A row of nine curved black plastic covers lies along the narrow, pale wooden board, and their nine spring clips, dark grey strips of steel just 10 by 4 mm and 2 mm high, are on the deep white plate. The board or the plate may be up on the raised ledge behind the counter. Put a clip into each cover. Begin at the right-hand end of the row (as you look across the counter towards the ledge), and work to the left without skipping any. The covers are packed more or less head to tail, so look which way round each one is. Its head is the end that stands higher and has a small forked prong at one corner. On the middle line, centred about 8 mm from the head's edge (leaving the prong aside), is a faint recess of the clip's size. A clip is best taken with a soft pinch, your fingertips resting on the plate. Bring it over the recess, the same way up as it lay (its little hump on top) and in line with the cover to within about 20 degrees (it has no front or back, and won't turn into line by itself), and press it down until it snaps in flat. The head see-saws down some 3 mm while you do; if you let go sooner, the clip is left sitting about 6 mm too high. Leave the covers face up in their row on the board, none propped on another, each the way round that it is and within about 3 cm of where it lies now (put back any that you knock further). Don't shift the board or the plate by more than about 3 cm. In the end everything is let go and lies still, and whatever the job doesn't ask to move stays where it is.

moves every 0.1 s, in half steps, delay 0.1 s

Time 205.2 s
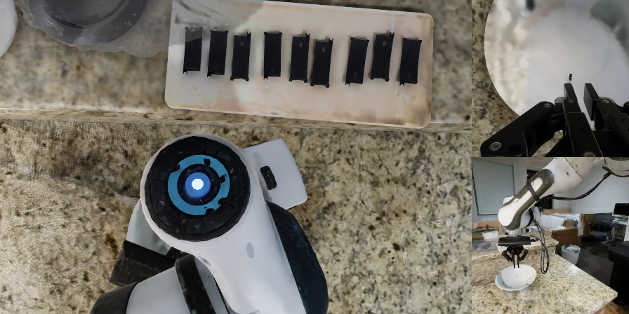C583 R495683252500600497407501537016e541564157

R501536509507506500500
R501528512506502498500
R499524513
R499524513
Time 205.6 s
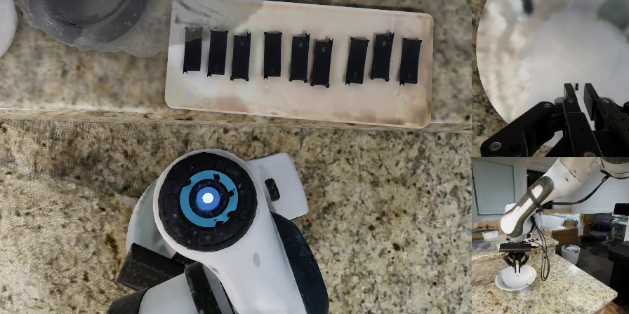C583 R495690251499600497409500540016e541565159

R499524513
R501524512
R502522513
R502520513
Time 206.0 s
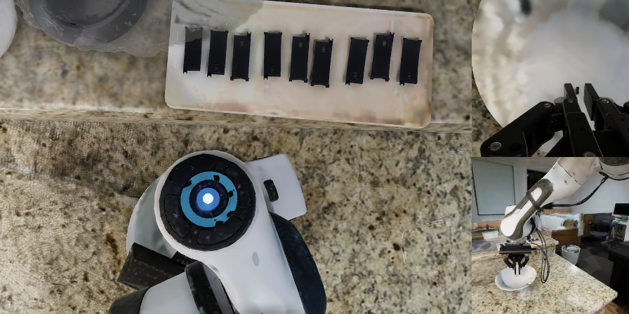C583 R495693251499600497409500541016e540566160

R502518513
R502516513
R502516513
R502514513
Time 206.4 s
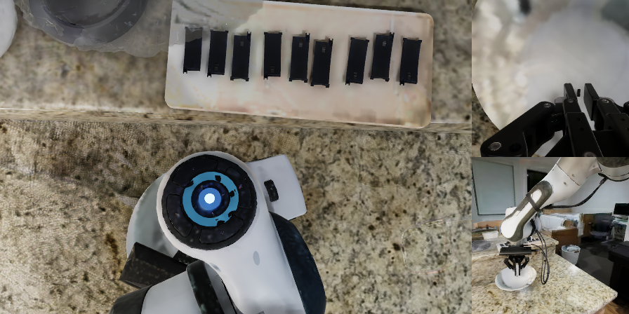C583 R495694251499600497409500541016e540567160

R502512513
R502510513
R502508513505500497500
R501506509
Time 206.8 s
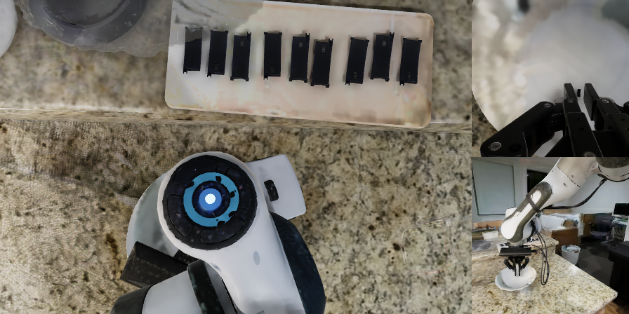C583 R495695251499600498409500541016e540567161

R500504507
R499502506
R501500504
R501498504
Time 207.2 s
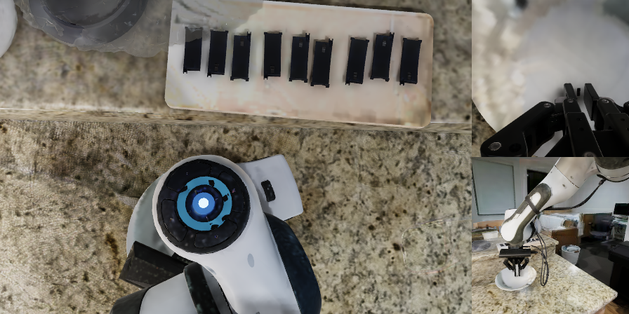C583 R495696252500600499409500541016e539567161

hold
hold
hold
hold
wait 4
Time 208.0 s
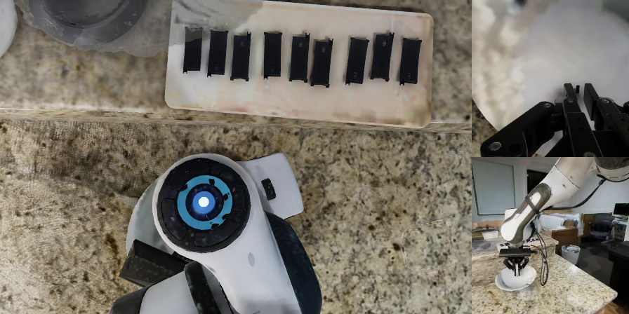C583 R495696252500600500409500541016e539567161

hold
R499508498498498501500
R497512502500496500500
R495516503500494500500
R495518503500494500500
R495518503501494502500
R496516501
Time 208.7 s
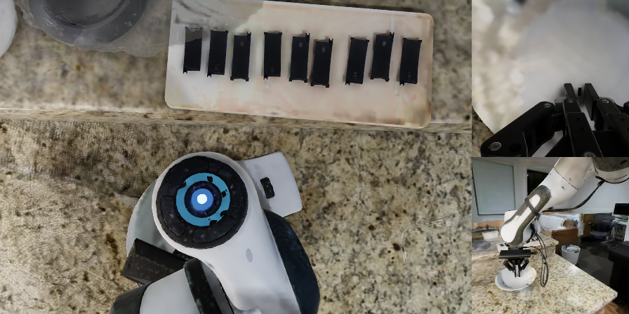C583 R496698253501600499408501540016e539568162

R496518501
R500500500500500500500
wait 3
R500500500500500500485
R500502500500500500485
R500502500500500500487
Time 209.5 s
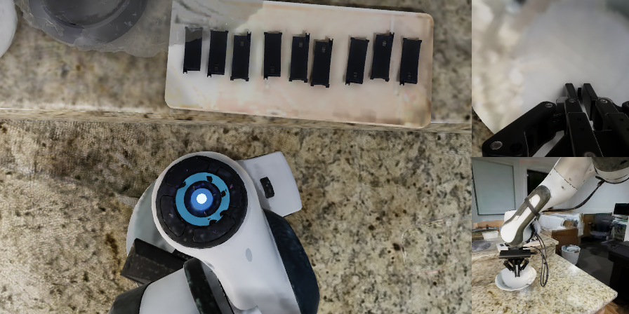C583 R495698253501600499408501540008e539568162

hold
hold
hold
R499490498501494494500
R501480497505490489498
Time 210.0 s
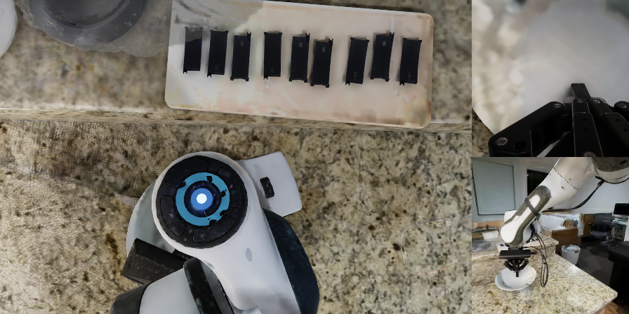C583 R496698253501600499408501540002e538568162

R495464486512470468498
R494450473518454449498
R487442456523440431498
R483438444528432420498
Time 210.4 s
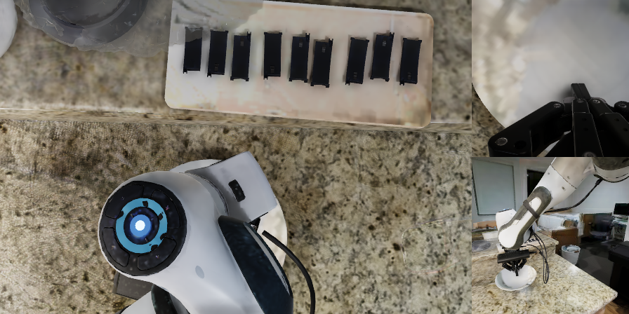C583 R495696253513599506405511528002e536568161

R491448443527434426498
R499460445524440433498
R514474457515460454498
R525482469508478473498
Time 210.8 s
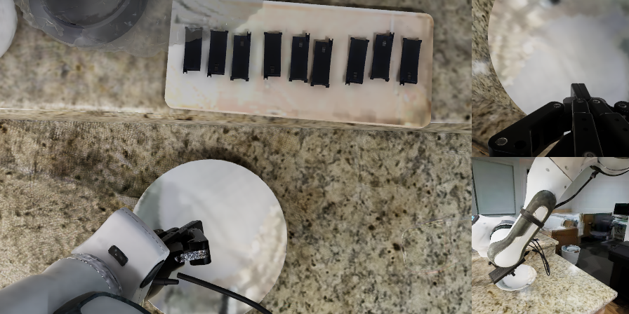C583 R489690247544583533412548497002e526566153

R530484480503492486498
R532482486500496493498
R526482485
R521484481
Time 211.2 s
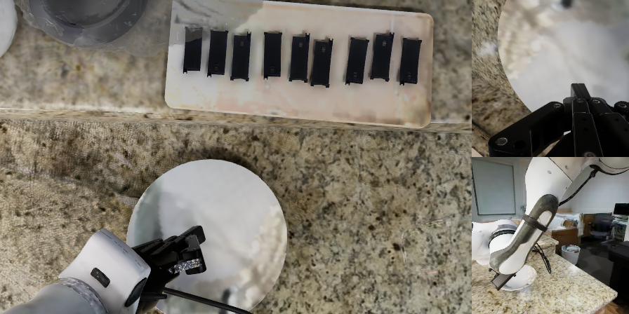C583 R490690246548579538416555493002e524566151

R517484479
R515486480
R512490485
R506494491
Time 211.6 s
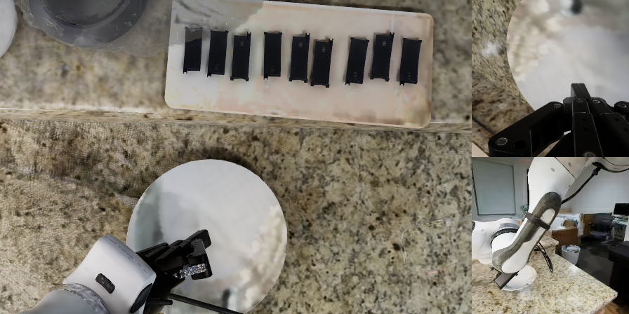C583 R492688244549578538417555493002e525565150

R501498497
hold
R497504502
R497504502
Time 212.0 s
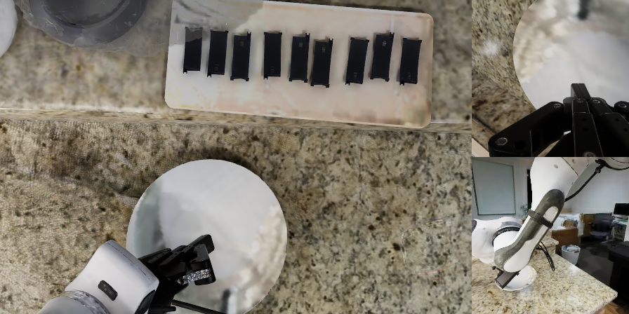C583 R493687243549578538417556492002e526563148

R497504502
R497504502
R497504502
R497504502
R498504504
R498504504
R498504504
R498504504
R496502505
R496500505
R496500505
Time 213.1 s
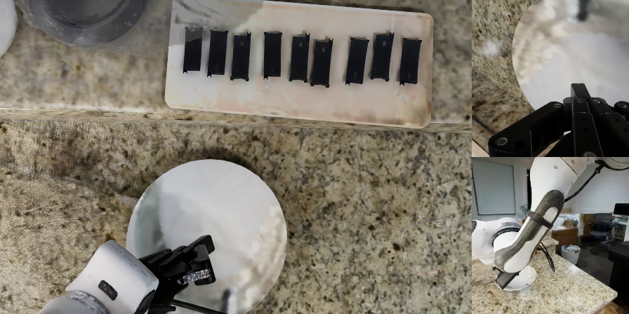C583 R493688243549578538418556492002e526564149

R498500504
hold
R500500500500502500514
R500498500500502500514
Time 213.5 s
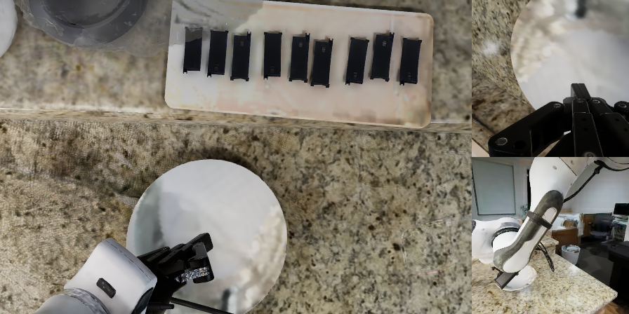C583 R492688244549578538417556492002e525564149

R500498500500502500513
hold
hold
hold
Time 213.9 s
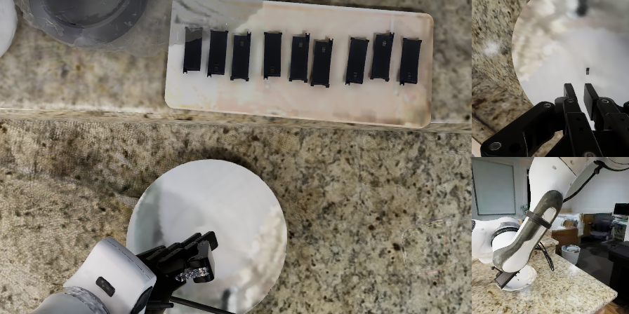C583 R492687244550578538418556492016e525564149

hold
hold
hold
R501498504492500510500
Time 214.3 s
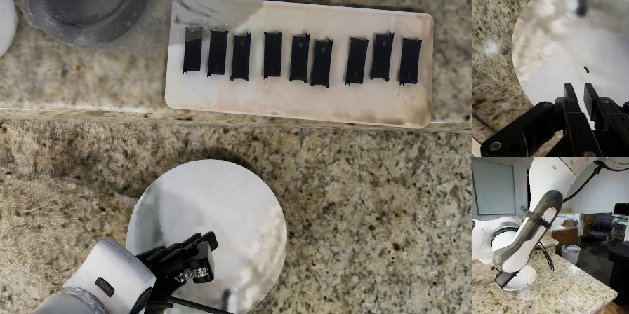C583 R492687244550578538418556492016e525564149

R502496513486500519500
R501492526469500543500
R503488539453498566500
R504480545446496580500
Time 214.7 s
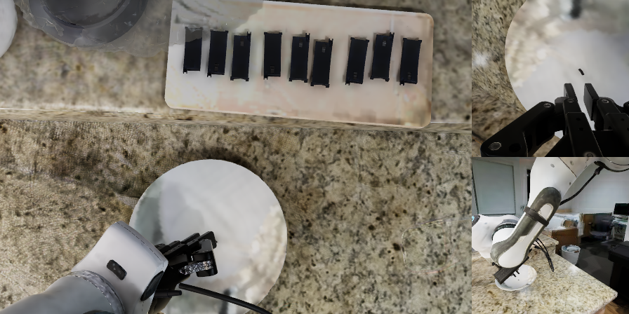C583 R491689244542587527412546489016e528564151

R506472549448496584500
R504476538465494562500
R495482528482494541500
R486494512492494520500
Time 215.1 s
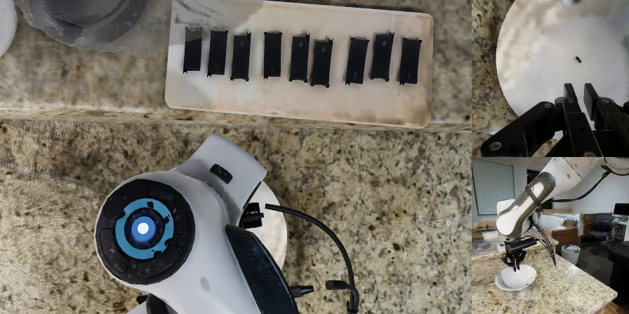C583 R494686250507600502402507483016e539563156

R481502501497496509500
R486502500
R497500502
R502498506
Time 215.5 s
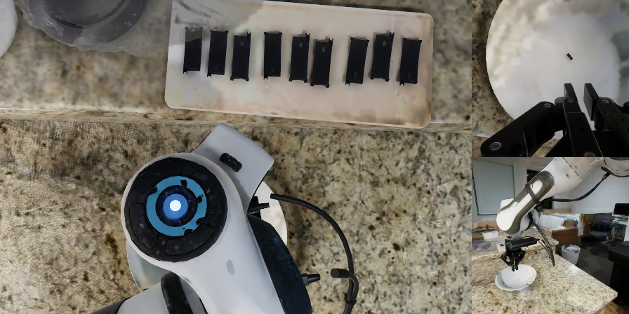C583 R492686250501600499402501481016e540564157

R504498507
R506498506
R505500504
hold
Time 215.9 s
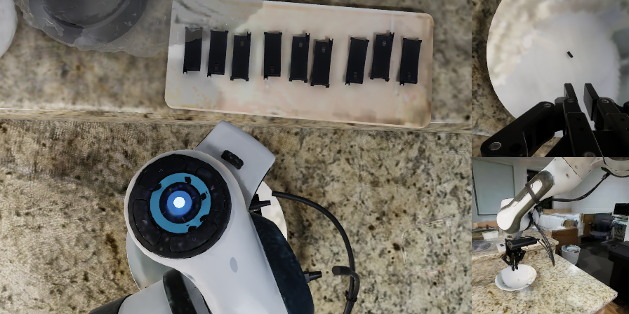C583 R492685251500600499402500481016e540564157

hold
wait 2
R500506493500488500500
R503510483500478500500
R505522472500446500500
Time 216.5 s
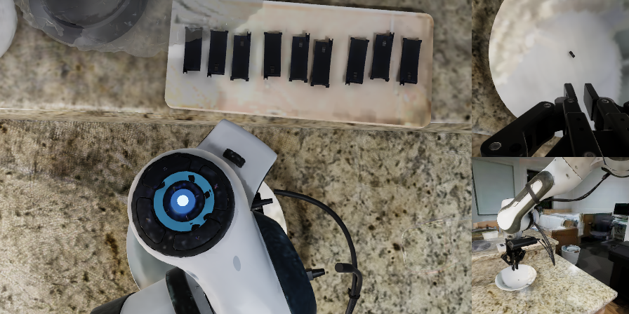C583 R492685251500600499402500478016e541564157

R511532463501420502500
R516538463503404501500
R518542466504400499500
R518534476506424498500
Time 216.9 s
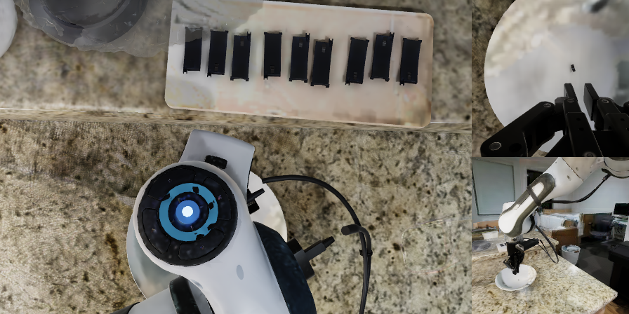C583 R492689247499600497417497444016e542564158

R513528484506448498500
R512520492506472498500
R509518496508484497500
R509516499508492497500
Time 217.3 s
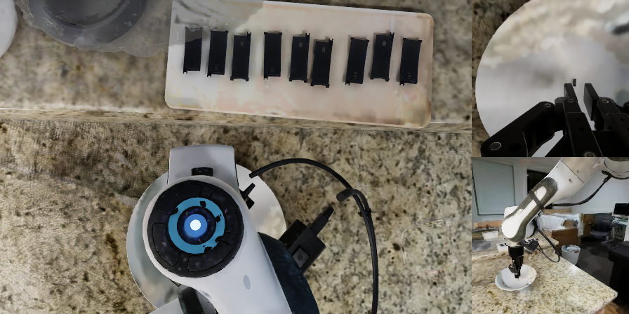C583 R493693244499600496435497424016e543564158

R509514499508494497500
R506512498506496498500
R506512498506496498500
R507508500506496498500
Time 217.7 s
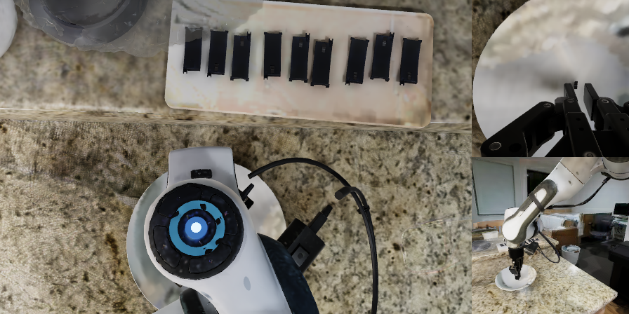C583 R493695244499600497436497423016e543565159

R507506500506498498500
R509506499506498498500
R509504499506498498500
R507504500506498498500
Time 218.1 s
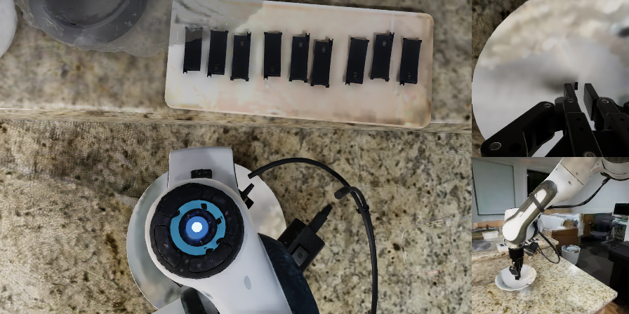C583 R493695244499600497436497423016e543565159

R508504497505498497500
R505500497
R502498496
R501494497
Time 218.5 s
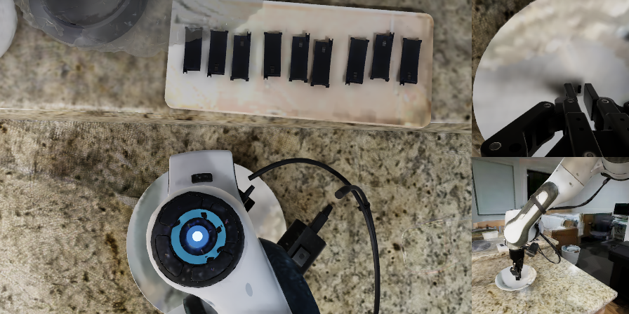C583 R494696245500600499438499422016e543565159

R502494499
R503494498
R503494498
R503496498
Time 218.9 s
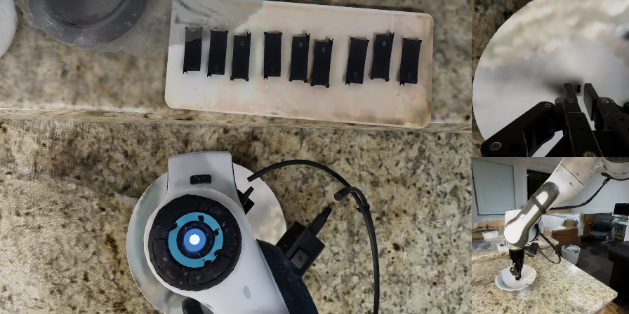C583 R494696245500600499437500422016e543565159

hold
hold
hold
hold
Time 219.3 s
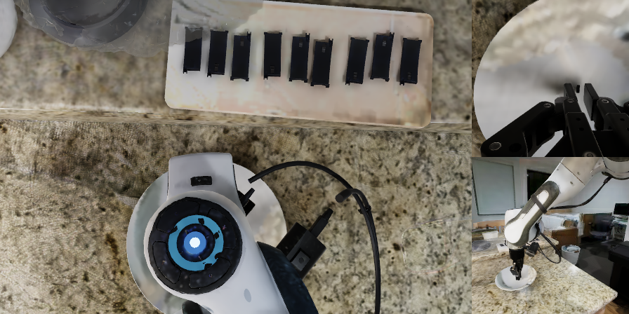C583 R494696244500600500437500422016e543564159

hold
R500494500500500500505
R500486500500500500505
R499482503506512501500
R501478502511524502500
R501480502521540503500
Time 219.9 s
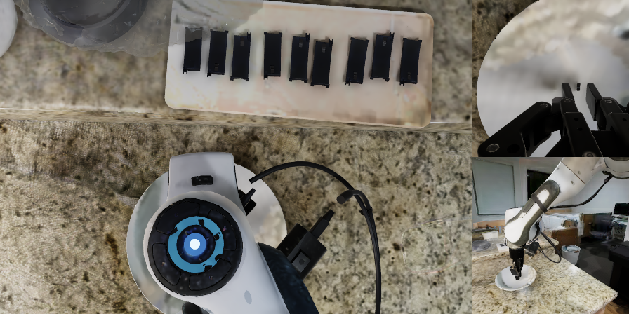C583 R494694245500600501435501424021e543564158

R503482501528552503500
R503484498533564502500
R501484494538572503500
R499484496541578504500
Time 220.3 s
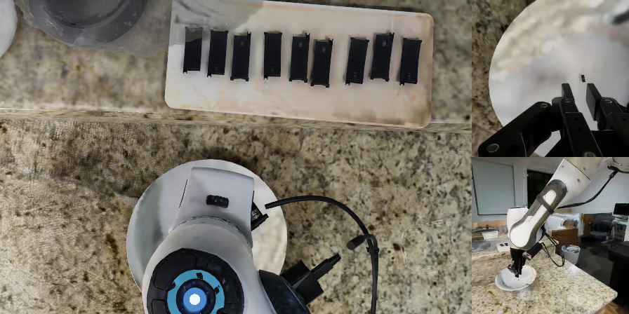C583 R495692246501599515417509446021e542561153

R500486493539574505500
R498488494531562506500
R499490496531560506500
R500492500523548506500
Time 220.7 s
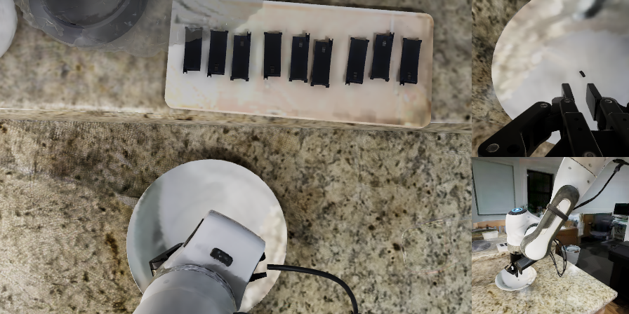C583 R495691245508595532403515481021e539559148

R501492504527552504500
R499494506522542504500
R501494504528554503500
R503496505533566502500
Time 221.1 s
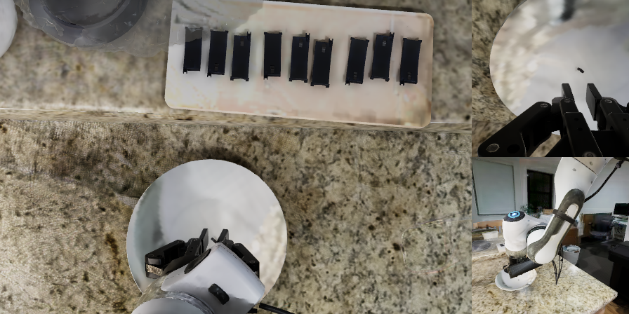C583 R495690245514591540401513504021e536558146

R505500504536574500500
R500500507538576499500
R497502514535566498500
R496506522534558496500
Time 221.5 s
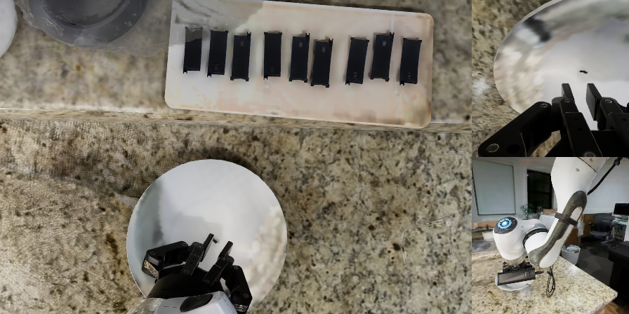C583 R496690242528584547410506543021e532558143

R496510527525542495500
R497514528518528495500
R496516529511516495500
R497516528507508493500
